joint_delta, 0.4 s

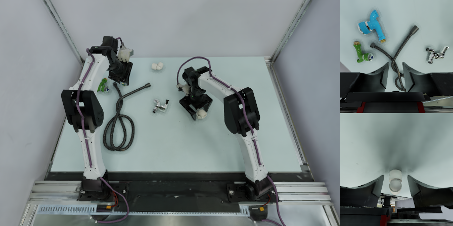R joints 27 135 113 -69 0 -11, 371 -116 22, -2 -1 -100, 63 -78 -1, 74. L joints -4 129 123 -60 7 15, 500 264 118, 39 -15 -91, -35 -94 1, 41. Camera -124 11 853, 51 2 -86, 1 -100 -2

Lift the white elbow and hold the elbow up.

R500500500500500500497 L501500503501500500501
